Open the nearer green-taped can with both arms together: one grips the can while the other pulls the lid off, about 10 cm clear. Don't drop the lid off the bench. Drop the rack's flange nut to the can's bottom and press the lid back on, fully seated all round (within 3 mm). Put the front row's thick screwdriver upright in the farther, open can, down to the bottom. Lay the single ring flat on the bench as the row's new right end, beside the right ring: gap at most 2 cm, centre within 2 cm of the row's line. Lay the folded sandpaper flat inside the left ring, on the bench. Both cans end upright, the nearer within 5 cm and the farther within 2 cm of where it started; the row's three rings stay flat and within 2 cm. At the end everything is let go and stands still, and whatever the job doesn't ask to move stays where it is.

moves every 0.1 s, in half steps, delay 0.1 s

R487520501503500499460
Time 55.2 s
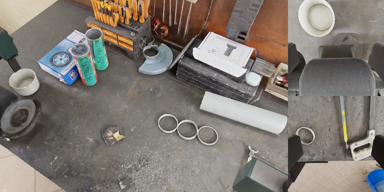C556 R564648273500600499584500446080e536634214 L385653385498600498584501445080e347635335

R471542501506500496460
R447572497509500493469
R430594496512502492484
R420608494512502492494
R420610494512500492500e420534398
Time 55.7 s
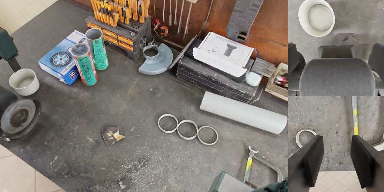C556 R554664273506599509584500445030e524641203 L385653385498600498584501445080e347635335

R420608494512500492500e428522395
R425602492511500494500
R440576492508500497500
R460550492505500498500
R482524497
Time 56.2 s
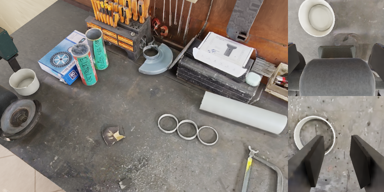C556 R536689273513597521584500446029e507646181 L385653385498600498584501445080e347635335

R494506498e507498494
Re510498498
hold
hold
hold
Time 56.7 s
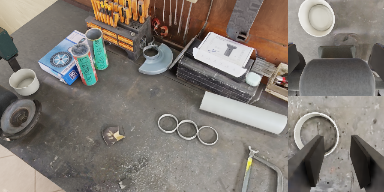C556 R535690273513597521584500445029e506646179 L385653385498600498584501445080e347635335

R507514505
R512526514
R510540513
R507548509
R502540501e511498494
R501532498e515498491
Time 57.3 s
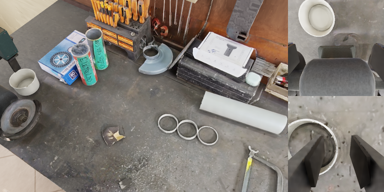C556 R537698276513597521584500445029e506646180 L385653385498600498584501445080e347635335

R501516498
hold
hold
hold
R501500498498500499471
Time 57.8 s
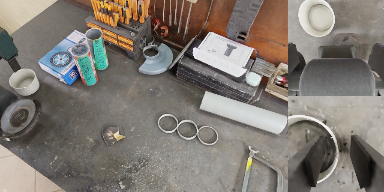C556 R537701275513597521584500445029e508646179 L385653385498600498584501445080e347635335

R500500500500500500471
R499500502500500500493
hold
R503478503
R506456507e526498511
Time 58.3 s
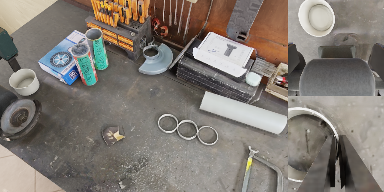C556 R537700275513597519584500445003e509646181 L385653385498600498584501445080e347635335

R519438521e537498529
R531428533501502498497
R548448556501506498497
R562470573502508501497
R574484586502508501497
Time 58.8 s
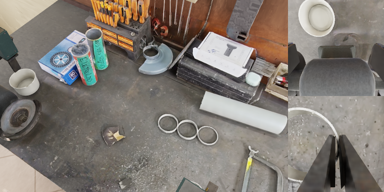C556 R545687284514597519582500443003e516645192 L385653385498600498584501445080e347635335

R581494594500508500497
R581496596500510500497
R582494598501510498497
R576492592501508498497
R574494586500508500497
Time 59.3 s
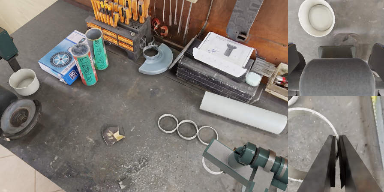C556 R568687310516597518576499435003e526637218 L385653385498600498584501445080e347635335

R554494562500506500497
R534494543500504500497
R516496522
R504496506
hold
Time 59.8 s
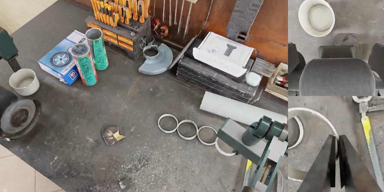C556 R577686320517597518574500433003e531628231 L385653385498600498584501445080e347635335

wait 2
R515516515
R531532529
R539548536
R540562539
R522558525
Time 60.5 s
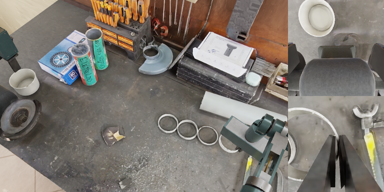C556 R583695326517597518574499433003e533624236 L385653385498600498584501445080e347635335

R507544509
R501524503
R500506500
hold
hold
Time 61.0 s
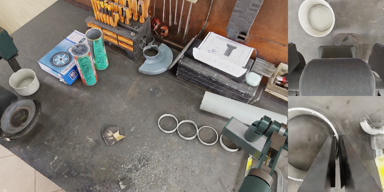C556 R586701329517597518574500433003e534620241 L385653385498600498584501445080e347635335

R498500499500500500517
R498500499500500500517
R500478500500500500507
R500454500
R492438499
R483430495502502501500
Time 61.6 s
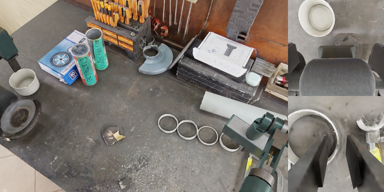C556 R585693329517597518574500433019e532622239 L385653385498600498584501445080e347635335

R454452485500506500500
R432476477501508498500
R402492471502508501500
R383502463500510500500
R373506461500512500500
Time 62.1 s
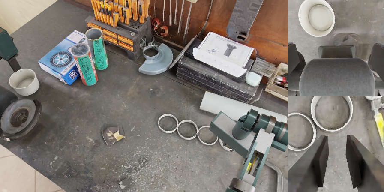C556 R568686323518597517569500428019e525630232 L385653385498600498584501445080e347635335

R373504461500512500500
R378504460499512502500
R379502463502510501500
R373502461500510500500
R371504460499512502500
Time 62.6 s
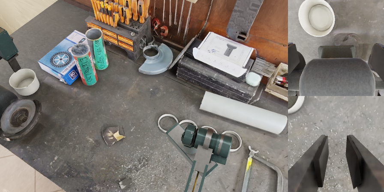C556 R536687313520597515560500420019e506639221 L385653385498600498584501445080e347635335

R377502462502512501500
R373502461500510500500e451510462
R373502461499510502500e462506466
R376502460500510500500
R381500462500510500500
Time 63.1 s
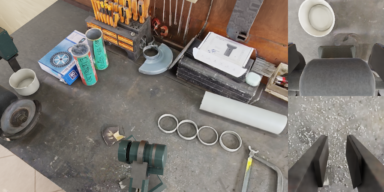C556 R503688302522597512550500414019e491642212 L385653385498600498584501445080e347635335

R384500465501510503500
R415500474501508503500e494500489
R443500482e518502499
R481500494
R494500498
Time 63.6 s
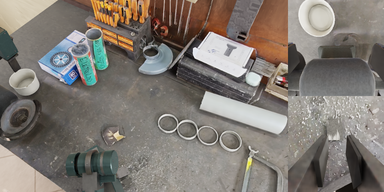C556 R480688295521597511545500411019e484642208 L385653385498600498584501445080e347635335

hold
hold
R510516507500498500526
R522534514500494500526
R529554515498490499507
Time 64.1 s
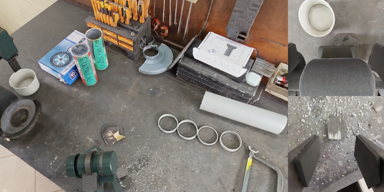C556 R482691296521597511547500412046e486642208 L385653385498600498584501445080e347635335

R529564515498490499500e549506502
R517552505e543504501
R511538500
R501518498
R499504497
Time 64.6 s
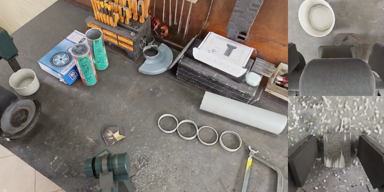C556 R487702299521597512551500414046e493643208 L385653385498600498584501445080e347635335

hold
hold
R500500500500500500477
R500500500500500500477
R498502499500500500491
R500500500500500500494
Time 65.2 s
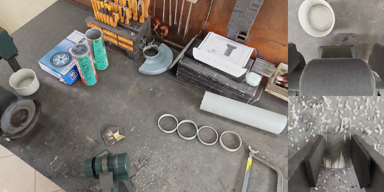C556 R487702299521597512551500414029e493643209 L385653385498600498584501445080e347635335

R500478500500500500494e519500506
R500456500500500500494e523498512
R514442519503494499504
R521440533502490501500
R538460558502482501500
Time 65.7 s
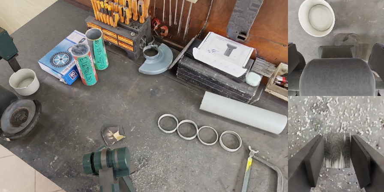C556 R487694300520597512553500416029e497642212 L385653385498600498584501445080e347635335

R555480580501476498500
R568490595501472498500
R573494603500468500500e560464574
R573494603500468500500e559456576
R578494608501468498500
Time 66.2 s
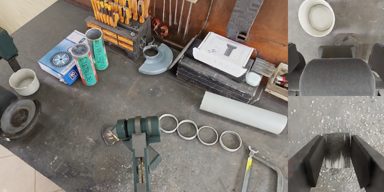C556 R502691323516597517574500432029e508635228 L385653385498600498584501445080e347635335

R572494601501470498500
R567494592500472500500
R547494568500480500500
R533494545501488498500
R514494523502494501500
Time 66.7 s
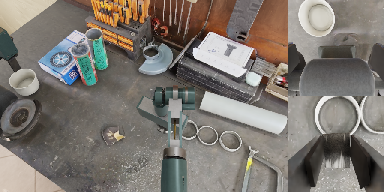C556 R519690347512597521588499453029e516622245 L385653385498600498584501445080e347635335

R502496505
hold
hold
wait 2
R512510518
R525520537
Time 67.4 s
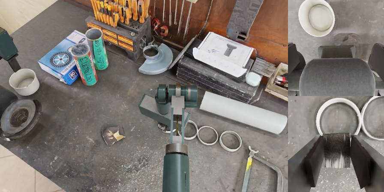C556 R520691348511597521589500454029e517620247 L385653385498600498584501445080e347635335

R524534536
R516546529
R505544513
R499536502
R500520500
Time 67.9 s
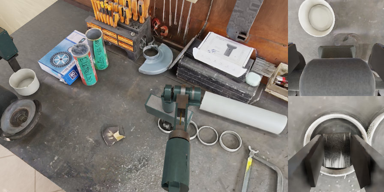C556 R524702354511597521588500453029e515612255 L385653385498600498584501445080e347635335

R498506499
hold
hold
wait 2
R500498500500500500514 L522496510508506491500
L545494517517510481500
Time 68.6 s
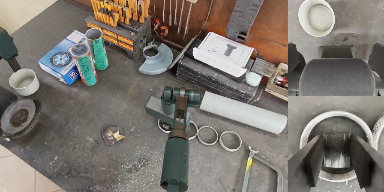C556 R524702354511597521588500453037e515612255 L387652386501600501583500444080e346636334

R500476500500500500496 L577490529531518470500
R500452500500500500490 L602486537541526461500
R500424500507490499500 L610484537542528457500
R499406497513482499500 L614486538543528455500e481526444
R499414487525470498500 L609488536542528457500e483526438
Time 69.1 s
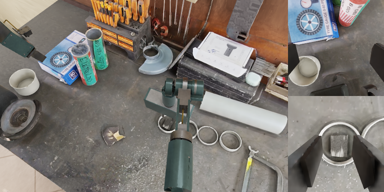C556 R523686355509596527591503460033e520617248 L415648397540586532566496425080e342640326

R496420483536458498500 L604488532539526460500
R496428474538454499500e571550402 L573494523528518471500
R495424476538452499500e570534408 L546500515517512481500
R502444481527464498500 L521500507508506492500
R502466486517478501500
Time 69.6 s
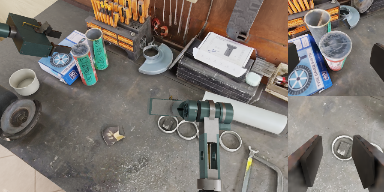C556 R521666351492582556600509501033e532628229 L433645403565564541554500416080e339644317

R501484492509490499500
R503498497
hold
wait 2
L502522501
L502542501501500498500
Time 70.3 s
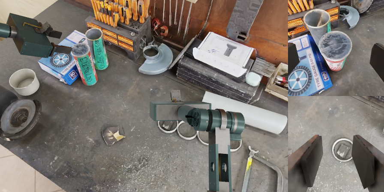C556 R521664350490580559599509506033e535629225 L433646403565564541554500416080e338644316

L504572502502500496500
L509590504502500496500
L523580512
L535566520
L534542521
